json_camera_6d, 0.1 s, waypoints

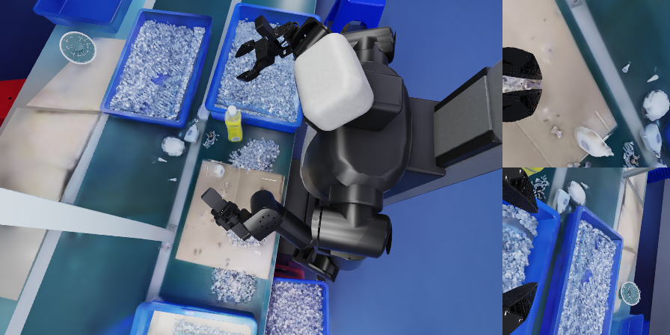R -64 -383 992, -82 21 53, -6 -96 28, 92. L -131 149 987, -40 -9 91, 68 -70 22, 12. Camera 1047, 0 -30 -95
{"right": {"position": [-0.064, -0.383, 0.992], "rotation": [-0.567, -0.194, -0.801, -0.062, -0.959, 0.276], "gripper": 0.092}, "left": {"position": [-0.131, 0.149, 0.987], "rotation": [-0.616, -0.711, -0.339, 0.681, -0.697, 0.224], "gripper": 0.012}}

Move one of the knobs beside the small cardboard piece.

{"right": {"position": [-0.064, -0.383, 0.992], "rotation": [-0.567, -0.194, -0.801, -0.062, -0.959, 0.276], "gripper": 0.092}, "left": {"position": [-0.112, 0.143, 0.992], "rotation": [-0.552, -0.774, -0.311, 0.758, -0.621, 0.201], "gripper": 0.000}}
